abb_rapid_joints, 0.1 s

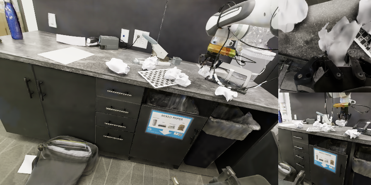R joints -18 47 0 -63 0 115 10, 748 -249 94, 8 -3 -100, 47 88 1, 48. Camera 32 367 358, 82 -24 -52, -18 -97 18
MoveAbsJ [-18.3,46.6,-0.2,-62.6,-0.3,115.3,9.6], vmax, fine, tool0;
g_MoveTo 47.8;

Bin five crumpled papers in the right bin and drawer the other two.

MoveAbsJ [-18.2,44.9,-0.3,-64.2,-0.6,115.2,9.7], vmax, fine, tool0;
g_MoveTo 7.5;
